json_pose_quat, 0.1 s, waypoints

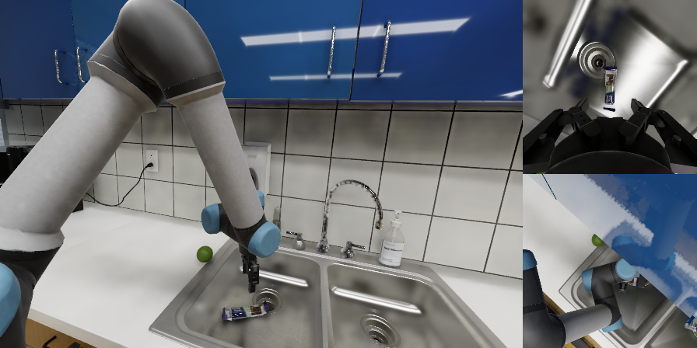R 494 -155 -1, 0 -1 -100, -85 -53 0, 85. Camera -64 -323 455, 95 25 -16, 26 -96 6
{"arm": {"position": [0.494, -0.155, -0.001], "rotation": [0.003, 0.874, -0.486, 0.000], "gripper": 0.085}}

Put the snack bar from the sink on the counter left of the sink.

{"arm": {"position": [0.491, -0.154, -0.068], "rotation": [0.001, 0.875, -0.483, 0.000]}}
